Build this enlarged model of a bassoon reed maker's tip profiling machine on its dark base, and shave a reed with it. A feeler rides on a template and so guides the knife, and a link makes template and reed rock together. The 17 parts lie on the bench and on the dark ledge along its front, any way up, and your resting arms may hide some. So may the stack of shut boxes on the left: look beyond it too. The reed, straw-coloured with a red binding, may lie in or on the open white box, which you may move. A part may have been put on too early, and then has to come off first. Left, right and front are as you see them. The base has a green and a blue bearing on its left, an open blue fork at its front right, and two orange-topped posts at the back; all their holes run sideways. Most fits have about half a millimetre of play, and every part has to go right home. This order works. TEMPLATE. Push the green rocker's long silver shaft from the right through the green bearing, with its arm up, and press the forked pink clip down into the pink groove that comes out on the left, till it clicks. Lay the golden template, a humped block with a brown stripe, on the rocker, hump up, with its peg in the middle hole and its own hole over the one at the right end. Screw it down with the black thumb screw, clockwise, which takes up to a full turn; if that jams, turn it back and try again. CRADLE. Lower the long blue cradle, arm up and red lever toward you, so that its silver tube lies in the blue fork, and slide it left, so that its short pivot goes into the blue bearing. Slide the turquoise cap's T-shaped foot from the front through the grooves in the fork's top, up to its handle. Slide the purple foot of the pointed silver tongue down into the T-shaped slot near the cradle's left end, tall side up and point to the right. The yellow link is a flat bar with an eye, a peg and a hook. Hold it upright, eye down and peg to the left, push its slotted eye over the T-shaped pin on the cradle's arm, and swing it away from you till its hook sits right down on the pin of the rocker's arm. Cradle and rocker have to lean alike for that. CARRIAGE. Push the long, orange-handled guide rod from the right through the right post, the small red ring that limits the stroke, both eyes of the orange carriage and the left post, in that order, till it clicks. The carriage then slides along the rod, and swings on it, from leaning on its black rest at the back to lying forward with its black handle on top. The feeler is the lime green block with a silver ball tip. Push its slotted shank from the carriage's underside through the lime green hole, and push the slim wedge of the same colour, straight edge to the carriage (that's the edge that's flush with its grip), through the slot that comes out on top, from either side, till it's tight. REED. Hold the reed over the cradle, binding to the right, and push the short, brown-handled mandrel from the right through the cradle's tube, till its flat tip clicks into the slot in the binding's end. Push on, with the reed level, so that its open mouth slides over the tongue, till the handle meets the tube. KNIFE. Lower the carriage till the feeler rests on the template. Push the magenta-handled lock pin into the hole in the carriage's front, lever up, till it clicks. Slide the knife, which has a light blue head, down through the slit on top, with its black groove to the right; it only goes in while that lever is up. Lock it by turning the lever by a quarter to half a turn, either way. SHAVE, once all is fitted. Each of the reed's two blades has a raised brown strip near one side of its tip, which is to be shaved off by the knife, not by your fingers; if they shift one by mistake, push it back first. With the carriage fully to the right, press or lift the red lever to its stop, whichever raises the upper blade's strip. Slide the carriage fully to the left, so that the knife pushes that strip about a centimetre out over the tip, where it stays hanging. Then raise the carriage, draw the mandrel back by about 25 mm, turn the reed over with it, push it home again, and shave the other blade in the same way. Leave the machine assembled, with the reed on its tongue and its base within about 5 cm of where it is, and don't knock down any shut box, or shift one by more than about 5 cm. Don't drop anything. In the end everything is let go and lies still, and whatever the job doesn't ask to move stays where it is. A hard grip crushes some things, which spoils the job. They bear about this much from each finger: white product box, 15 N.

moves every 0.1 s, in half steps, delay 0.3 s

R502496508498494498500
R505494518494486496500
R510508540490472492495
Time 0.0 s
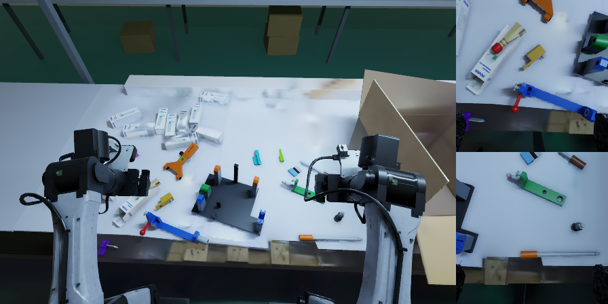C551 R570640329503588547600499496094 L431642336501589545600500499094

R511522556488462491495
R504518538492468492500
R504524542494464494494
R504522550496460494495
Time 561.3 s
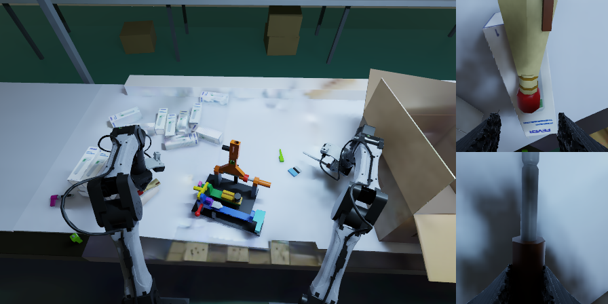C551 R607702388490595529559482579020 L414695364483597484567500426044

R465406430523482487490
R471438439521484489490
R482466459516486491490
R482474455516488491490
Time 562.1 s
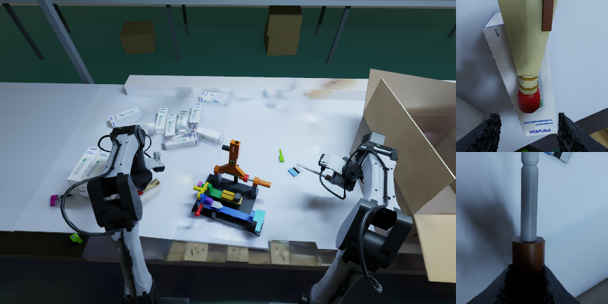C551 R593684362487594530549480585020 L414695364483597484567500426044

R476490453519488487490
R465504432517486489490
R476494453517488489490
R478496459519488489490
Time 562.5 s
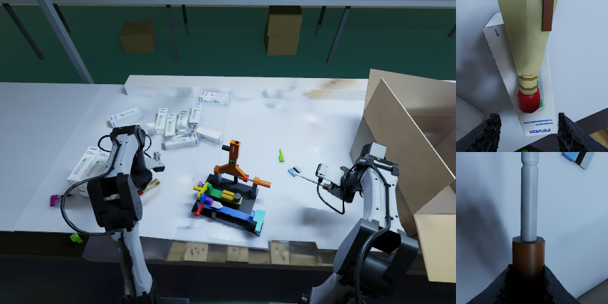C551 R588681351488593534546475585020 L414695364483597484567500426044

R476506457519488489490
R467520438517488489490
R476510453515490489490
R478512461517490489490
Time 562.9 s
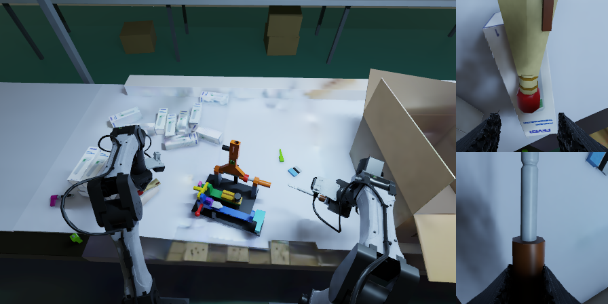C551 R582683341488592536542471586020 L414695364483597484567500426044

R476522461517488489490
R467538446515488489490
R474526461515488489490
R478524469517490489490
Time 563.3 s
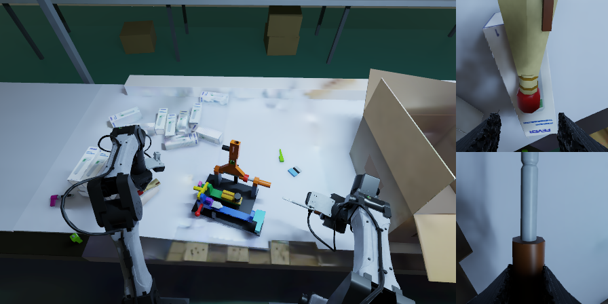C551 R577686332488591539538468587020 L414695364483597484567500426044

R481526477517490489490
R479532471516490491490
R479528477514490491490
R488516493514490491490
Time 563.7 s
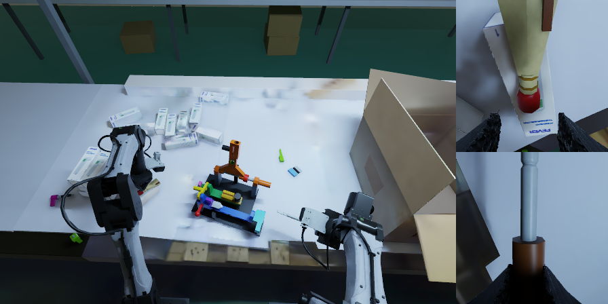C551 R572692323489590541536465587020 L414695364483597484567500426044

R484512501512490491490
R482508507512492491490
R478510505512492491490
R486510503510498494490
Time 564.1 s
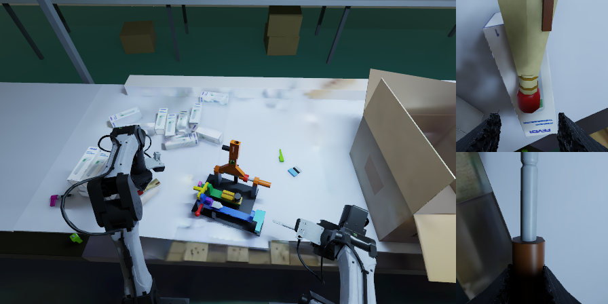C551 R569696318489590543534463587020 L414695364483597484567500426044

R494506504508500494490
R496504508508502492490
R498504508508502492490
R502504506508502492490
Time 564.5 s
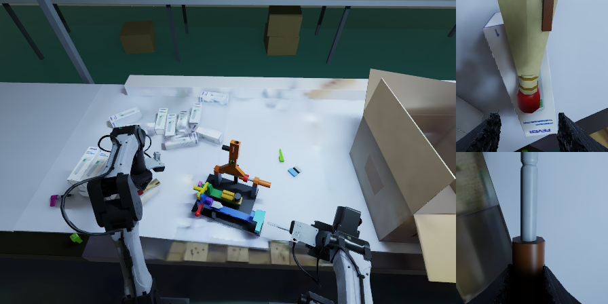C551 R565697318487589544530461587020 L414695364483597484567500426044

R506506504508504492490
R506506504506504490490
R506506504506502490490
R506504506506502490490
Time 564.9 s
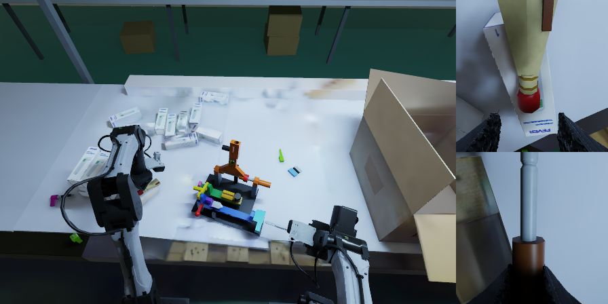C551 R563697319486588544530461587020 L414695364483597484567500426044

R508504506508502490490
R506504506508502490490
R508504506508502490490
R508504506508504490490
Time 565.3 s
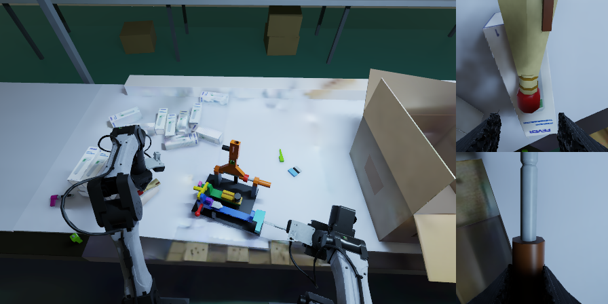C551 R562697319486589544530461587020 L414695364483597484567500426044

R508504504508504490490
R508504504508502490490
R508506504506502492490
R508506504506502492490
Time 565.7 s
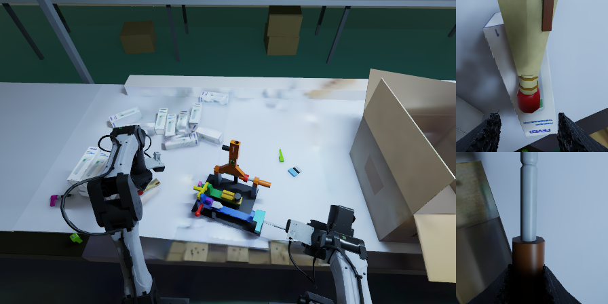C551 R562697319486589544530461587020 L414695364483597484567500426044

R508504504506502492490
R508500504506502494490
R506498504
R504500502
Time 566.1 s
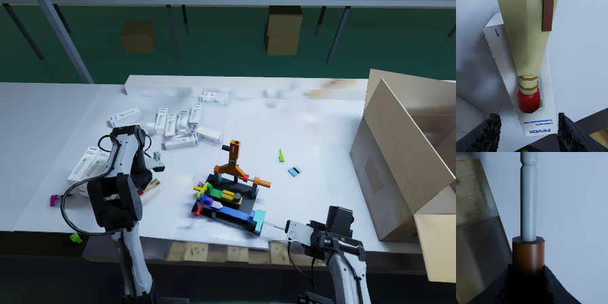C551 R562698319488588545530459587020 L414695364483597484567500426044

hold
hold
hold
hold
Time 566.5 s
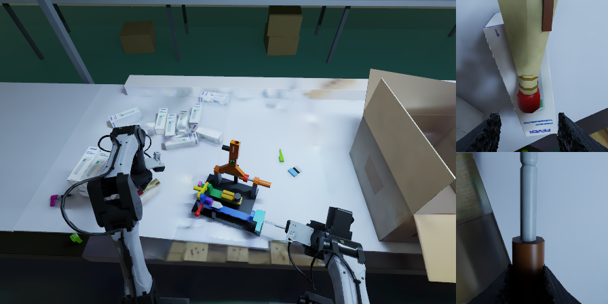C551 R563697320491587548529457585020 L414695364483597485567500426044

hold
R500500500
R500500500498502500490
R498500502
R496500502
R492500502
R492500504
R492500504
R492498504
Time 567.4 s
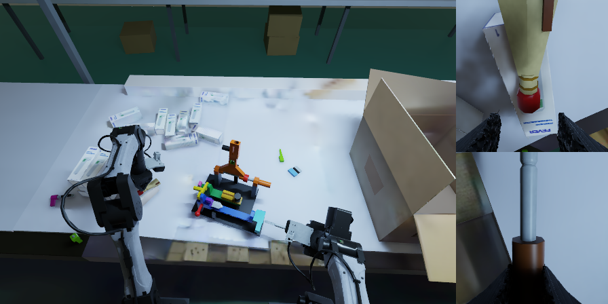C551 R563698320491588547530457585020 L414695364483597485567500426044

R492498506
R492498506
R492498506
R492498506
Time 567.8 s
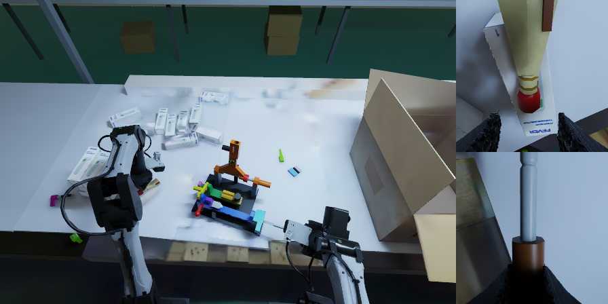C551 R562698320491588547530458586020 L414695364483597485567500426044

R492498506
R492498506
R492498506
R492498506
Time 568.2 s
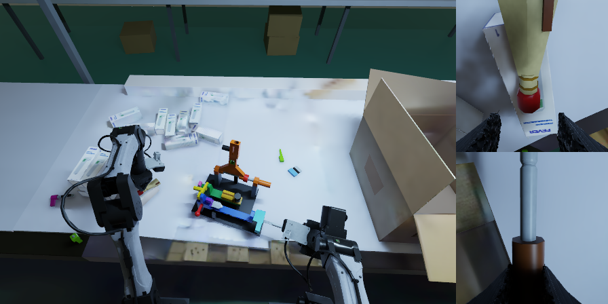C551 R561698320491588547530458585020 L414695364483597485567500426044

R494498506
R496498504
R496498504
R498498504
